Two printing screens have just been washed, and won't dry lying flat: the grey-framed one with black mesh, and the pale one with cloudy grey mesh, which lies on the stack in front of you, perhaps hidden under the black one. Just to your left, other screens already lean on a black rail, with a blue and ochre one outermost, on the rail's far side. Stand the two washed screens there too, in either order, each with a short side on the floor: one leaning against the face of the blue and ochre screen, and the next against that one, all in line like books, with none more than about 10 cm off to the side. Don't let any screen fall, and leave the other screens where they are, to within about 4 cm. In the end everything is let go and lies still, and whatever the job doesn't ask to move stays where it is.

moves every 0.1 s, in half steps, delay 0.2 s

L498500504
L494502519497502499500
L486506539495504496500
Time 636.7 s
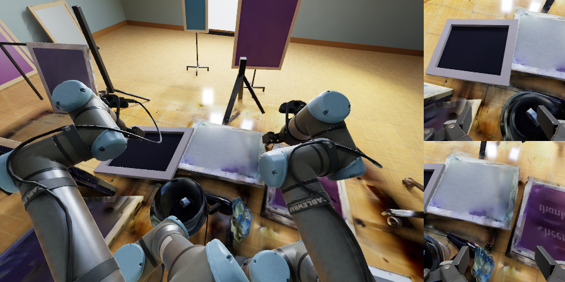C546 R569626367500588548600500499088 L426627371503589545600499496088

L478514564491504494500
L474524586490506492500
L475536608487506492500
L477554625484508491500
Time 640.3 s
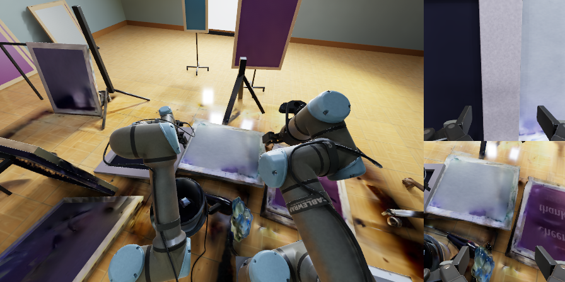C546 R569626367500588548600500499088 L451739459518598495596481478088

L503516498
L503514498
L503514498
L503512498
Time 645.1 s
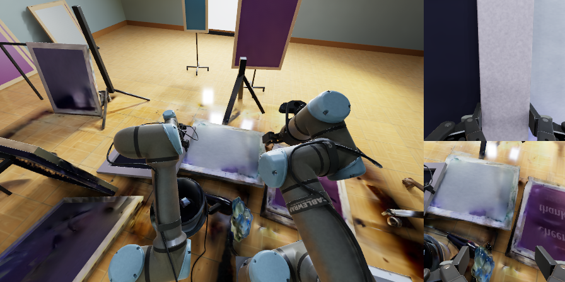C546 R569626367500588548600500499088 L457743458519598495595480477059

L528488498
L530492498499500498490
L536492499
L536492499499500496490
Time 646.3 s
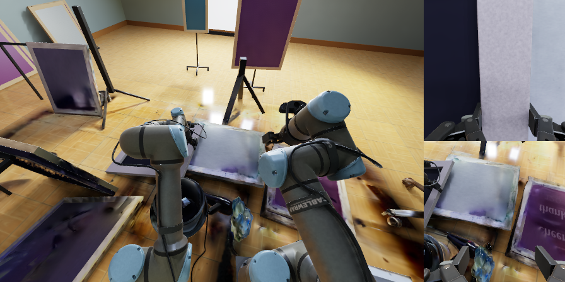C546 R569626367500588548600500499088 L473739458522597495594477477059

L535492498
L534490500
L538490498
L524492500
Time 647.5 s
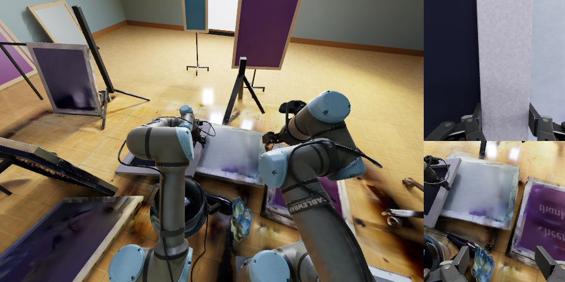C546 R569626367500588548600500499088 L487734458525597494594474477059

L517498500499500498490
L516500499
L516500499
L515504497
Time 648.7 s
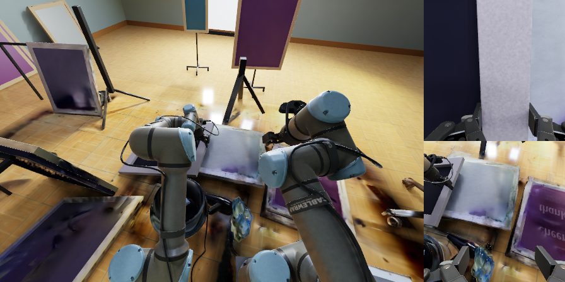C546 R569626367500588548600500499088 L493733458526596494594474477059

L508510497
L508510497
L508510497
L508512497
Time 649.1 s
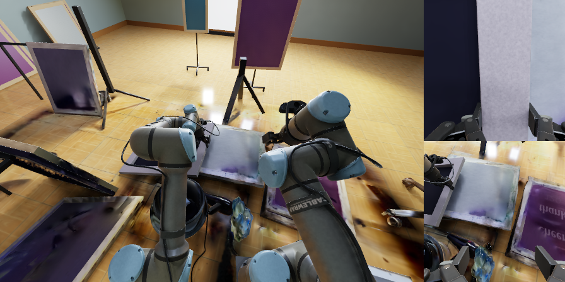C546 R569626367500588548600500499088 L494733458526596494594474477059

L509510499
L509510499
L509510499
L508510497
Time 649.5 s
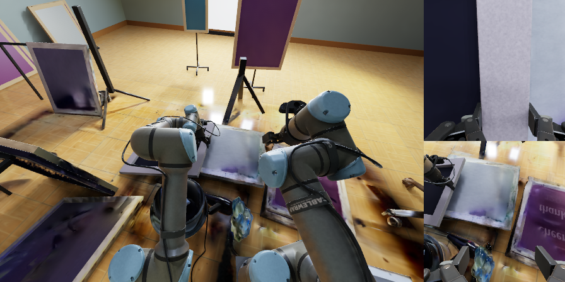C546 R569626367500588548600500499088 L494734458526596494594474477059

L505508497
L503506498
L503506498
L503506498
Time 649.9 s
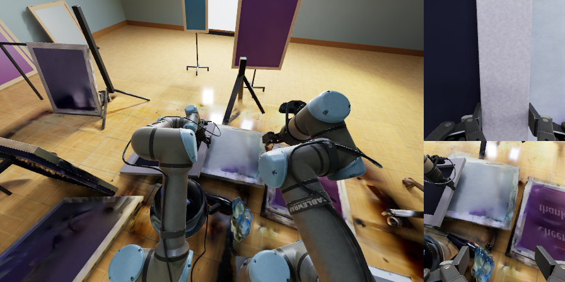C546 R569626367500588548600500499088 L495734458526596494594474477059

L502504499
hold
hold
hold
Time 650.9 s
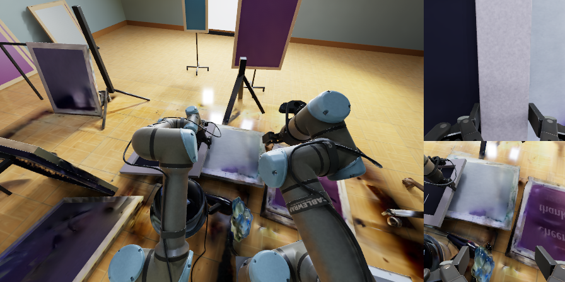C546 R569626367500588548600500499088 L496735457526596494594474477080

hold
hold
hold
hold
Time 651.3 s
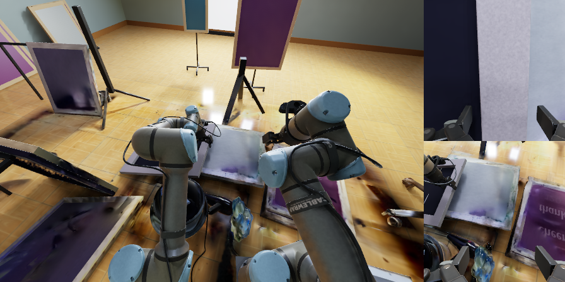C546 R569626367500588548600500499088 L495735458526596494594474477087

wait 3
L497488499
L493478500
L494466502501500504500
L495462503503500508500
L499460503502500510500
L501460502504500509500
L501462502504500509500
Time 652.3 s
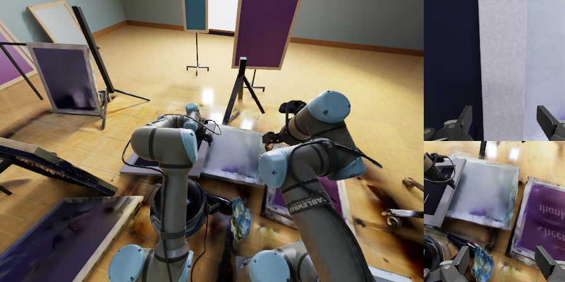C546 R569626367500588548600500499088 L494729458522597494595478477087

L500472500503500508500
L509476499501500509500
L518476497502498510500
L527472496504500512500
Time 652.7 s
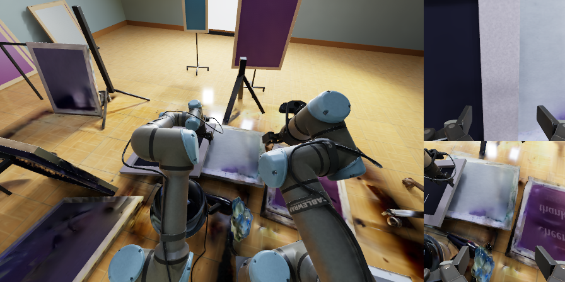C546 R569626367500588548600500499088 L494725458516599495596483476087

L524472496504500512500
L524472496504500512500
L524472496505500514500
L524474496505500511500
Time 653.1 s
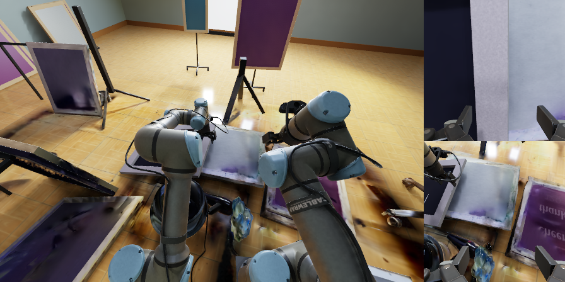C546 R569626367500588548600500499088 L499721457508600497597491476087

L515482497503500508500
L506488498
L501494502
L501496502
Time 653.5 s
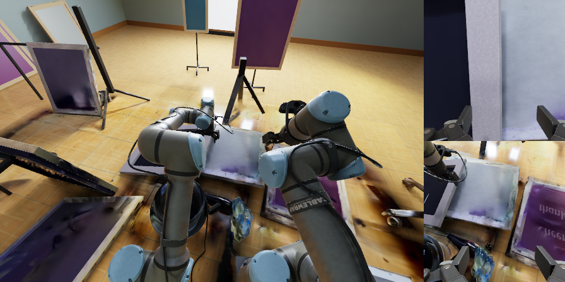C546 R569626367500588548600500499088 L501718456503600499597497476087

L501496502
hold
hold
L500502500
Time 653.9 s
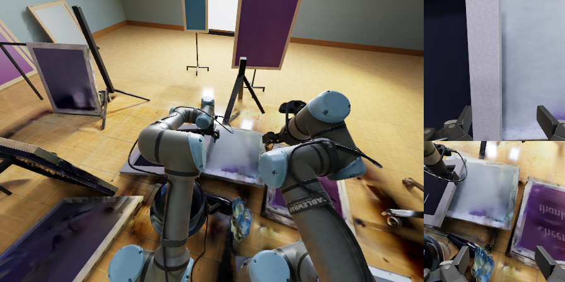C546 R569626367500588548600500499088 L501718456502600499597498476087

L499512498503502508500
L496526501507504517500
L493542500509508528500
L492552498512510535500
L492554498514510541500
L493550500519510545500
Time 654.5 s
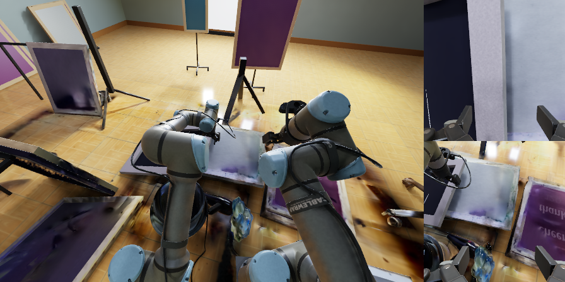C546 R569626367500588548600500499088 L500723456488599505595513473087

L494542499521512548500
L499532496525512551500
L504522495528512551500
L509510492530510550500
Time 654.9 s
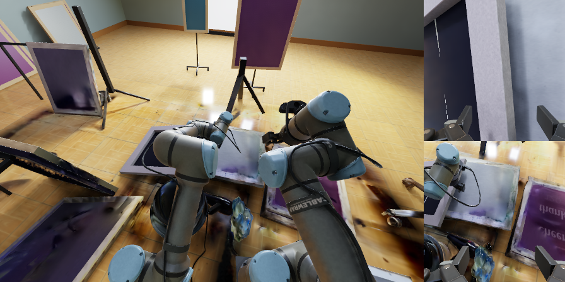C546 R569626367500588548600500499088 L500730456460589520584544470087

L514500488530510547500
L519490482530510543500
L521484478529510538500
L522480475526508533500
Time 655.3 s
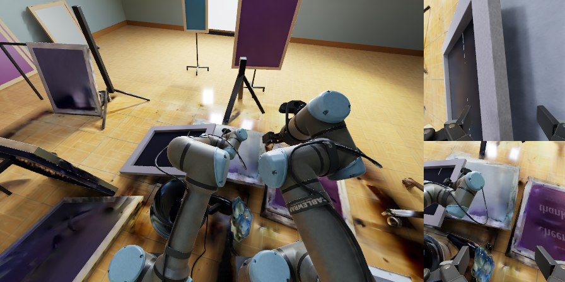C546 R569626367500588548600500499088 L502730454438568539565573477087

L518482477524506527500
L516486481516504520500
L511494488511502512500
L505500494503500505500
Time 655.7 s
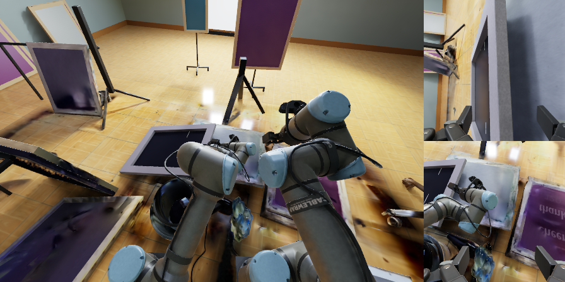C546 R569626367500588548600500499088 L506726450429548551549586487087

L499504498
L499504498
L499504498
L499504498
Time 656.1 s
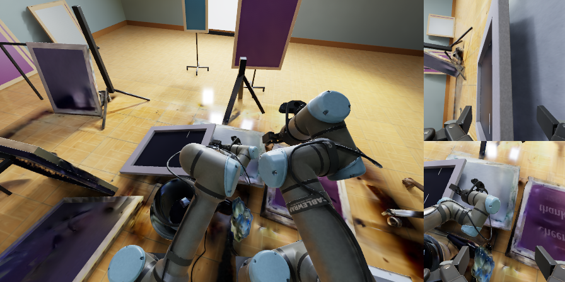C546 R569626367500588548600500499088 L506726450428546552547587488087

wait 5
L490506507500500500472
L482512513500500500472
L475516517500500500473
L477514516500500500491
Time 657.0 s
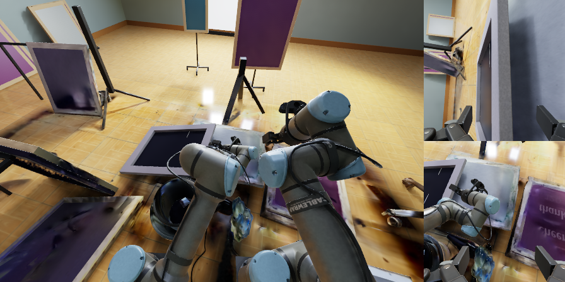C546 R569626367500588548600500499088 L504727451428546552547587488064

L477514516
L479512515
L480512514
L488506511
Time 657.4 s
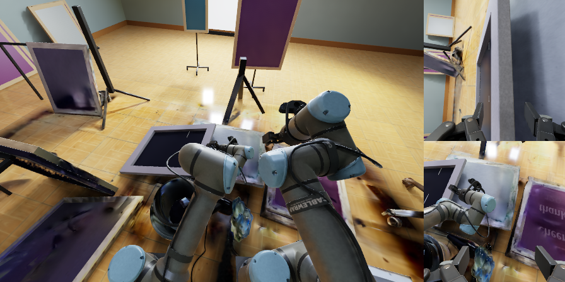C546 R569626367500588548600500499088 L501729453428546552547587488059

L490506510
L490506510
L485508510
L487506509
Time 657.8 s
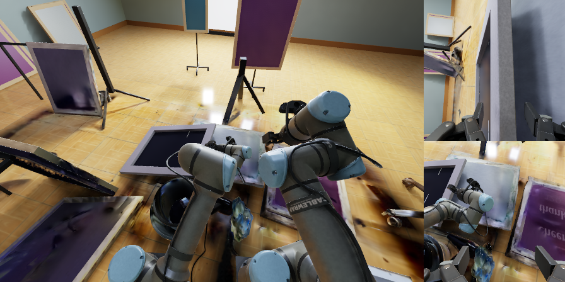C546 R569626367500588548600500499088 L498731455428546552547587488059

L489506508
L491506508
L491504508
L491502508
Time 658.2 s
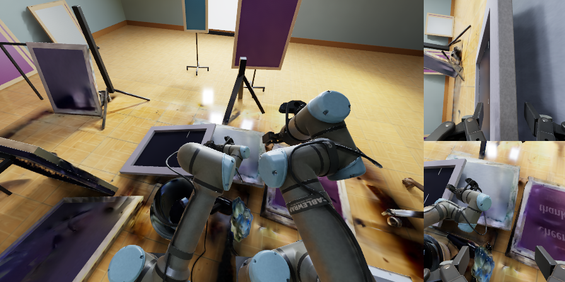C546 R569626367500588548600500499088 L496732456428546552547587488059

L492502506
L492504506
L495504506
L495504506
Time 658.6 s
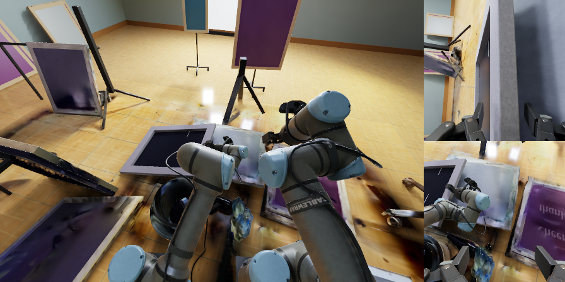C546 R569626367500588548600500499088 L495733458428546552547587488059

L496502505
L495500503
L495500503
L495500503
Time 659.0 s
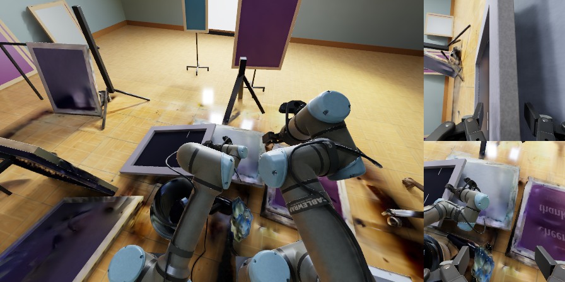C546 R569626367500588548600500499088 L494734458428546552547587488059

L495502503
L496502505
L496502505
L496502505
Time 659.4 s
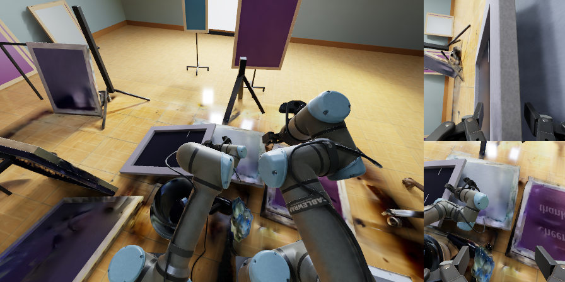C546 R569626367500588548600500499088 L493734459428546552547587488059

L497502502
L497502502
L495500503
L497500502
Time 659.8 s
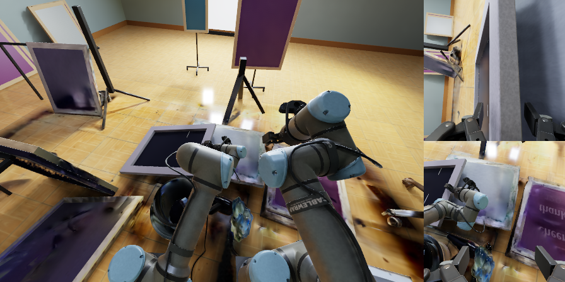C546 R569626367500588548600500499088 L492735459428546552547587488059

hold
hold
hold
hold
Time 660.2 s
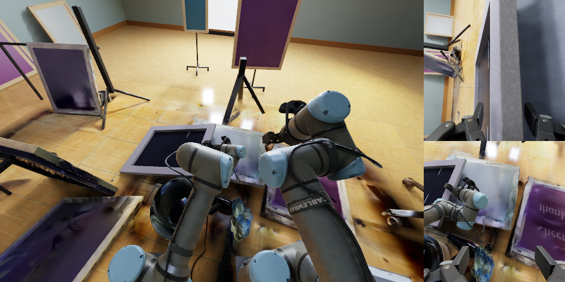C546 R569626367500588548600500499088 L492735459428546552547587488059

L501500502500500500460
L501500502500500500460
L501500502500500500460
L500500500500500500460
L500502500500500500464
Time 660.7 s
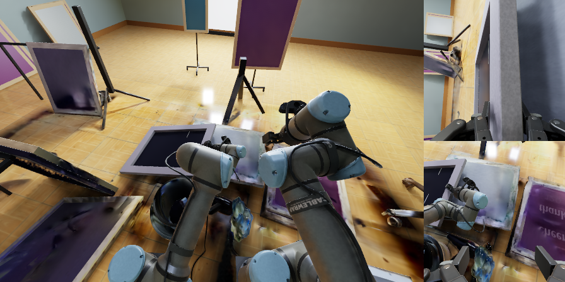C546 R569626367500588548600500499088 L492735460428546552547587488036

L500502500500500500464
L500502500500500500464
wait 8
L497490499
L496478501
L492466503
L493460505
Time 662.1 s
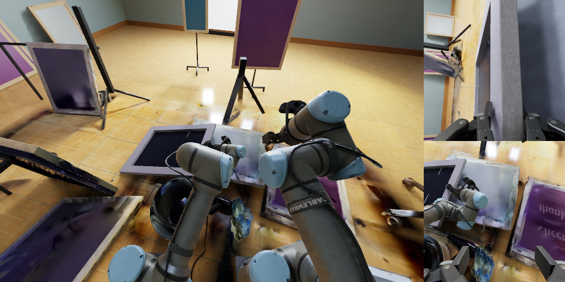C546 R569626367500588548600500499088 L492734459428546552547587488036

L491458504
L492460503
L492462503
L492462503
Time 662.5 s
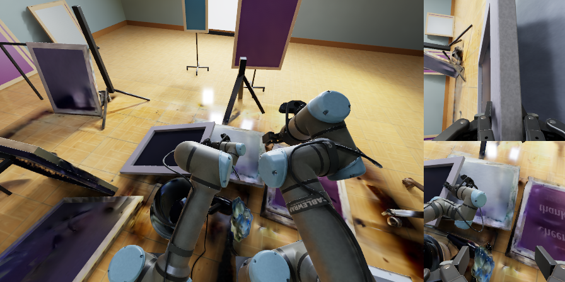C546 R569626367500588548600500499088 L490728460428546552547587488034

L489462505
L489460505
L488460504
L488458504
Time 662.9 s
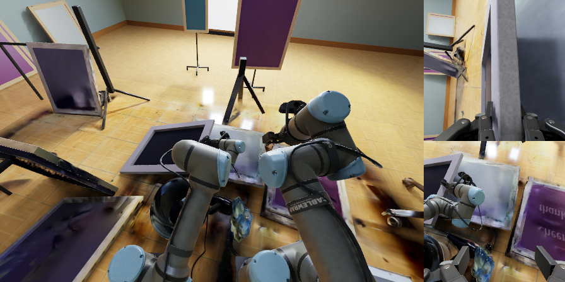C546 R569626367500588548600500499088 L489723460428546552547587488032

L488458504
L488460504
L491470504
L491470504
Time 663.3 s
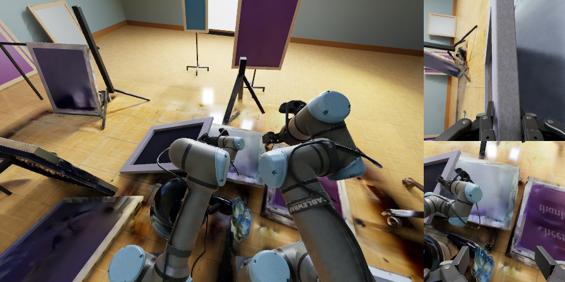C546 R569626367500588548600500499088 L487717461428546552547587488030

L488466504
L485458503
L485460503
L486462505
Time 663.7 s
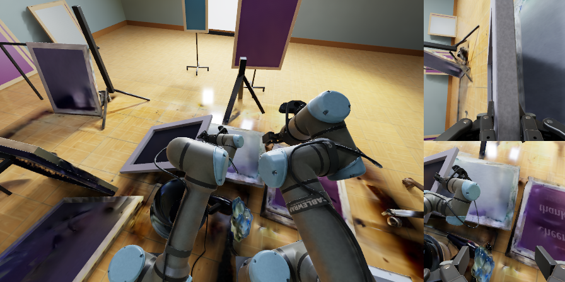C546 R569626367500588548600500499088 L485713461428546552547587488029

L486462505
L486460505
L488468504
L488470504502500499490
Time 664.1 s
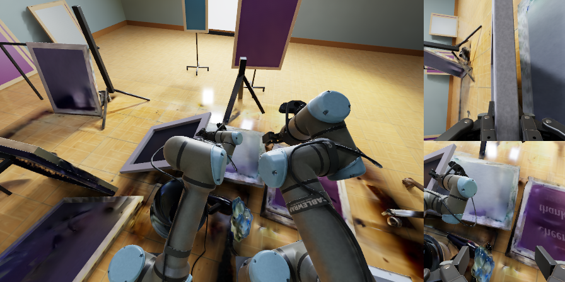C546 R569626367500588548600500499088 L483708462428546552547587488027

L485468503502500496490
L482462505501500494490
L482460505
L482462505499500496490
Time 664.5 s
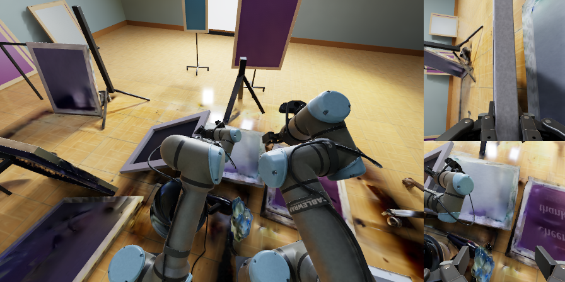C546 R569626367500588548600500499088 L480703462429548552549586488026

L482462503
L481462504501500494490
L487470502
L485470503501498494490
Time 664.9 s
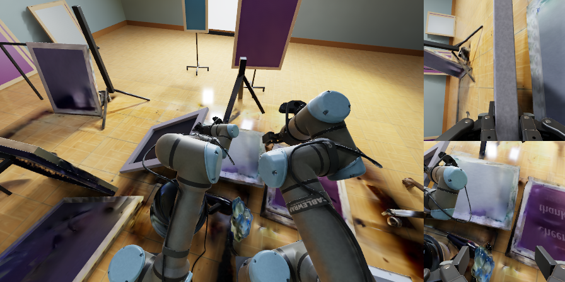C546 R569626367500588548600500499088 L478698463430550552551585487026

L483468504
L479462505500500493490
L479462508
L479462505500500493490
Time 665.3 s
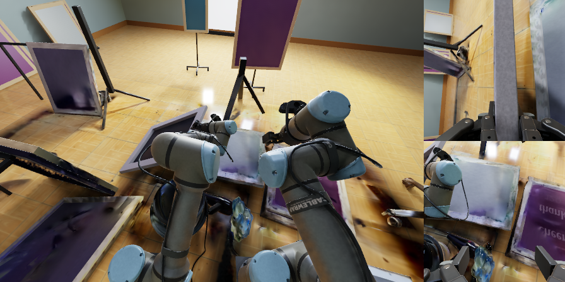C546 R569626367500588548600500499088 L475695464432552551554583486026

L479464505
L479462505500498493490
L486470505
L483470504501500494490
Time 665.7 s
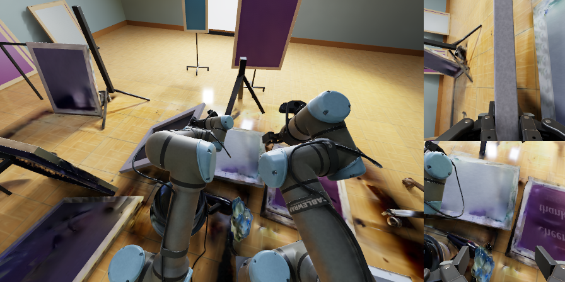C546 R569626367500588548600500499088 L472690464434555551557581485026

L482470505501500494490
L477464506501500494490
L477464506501500494490
L477464506501500494490
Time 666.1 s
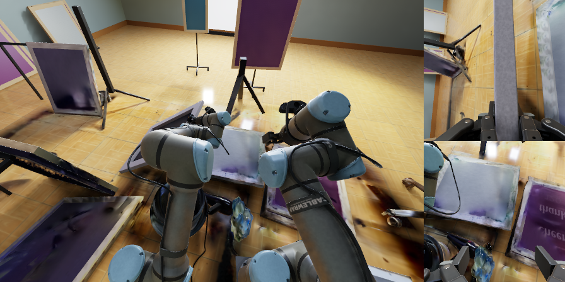C546 R569626367500588548600500499088 L469686465436558550560579485026

L476462504500500493490
L478464503498498494490
L483472504
L483472504502500496490
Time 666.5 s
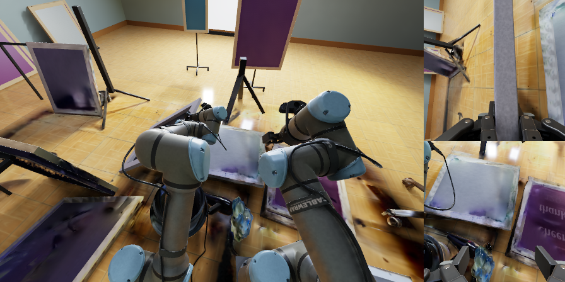C546 R569626367500588548600500499088 L465682466439562549563576484026

L481470504502500496490
L475464505501500494490
L475466505500498493490
L475464505500500493490
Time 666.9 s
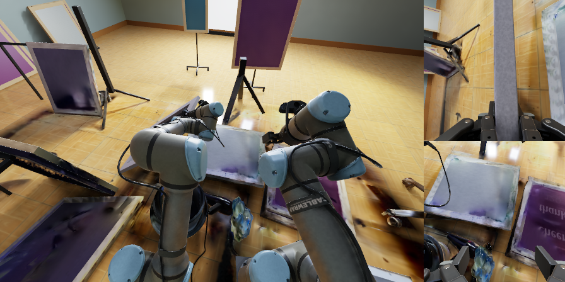C546 R569626367500588548600500499088 L462678467440564549565574484026

L475466505501500494490
L476466507501500494490
L482472505
L481472504499498496490
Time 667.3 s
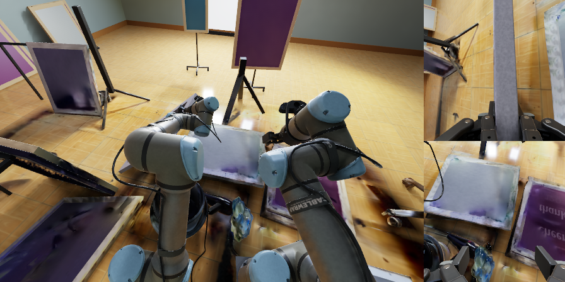C546 R569626367500588548600500499088 L458674468443566549568571483026

L481472504499500496490
L475466505501500494490
L475468505501500494490
L473466507501498494490
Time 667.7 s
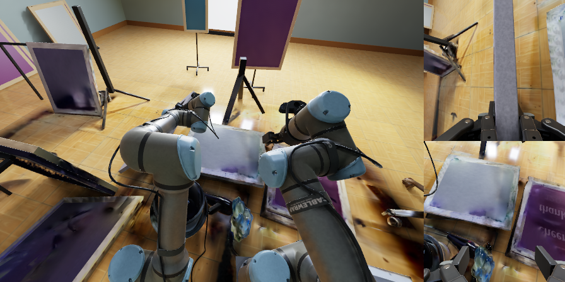C546 R569626367500588548600500499088 L455671468445569548571568482026

L473466507501498494490
L473466507501500494490
L481474504
L479474505499500496490
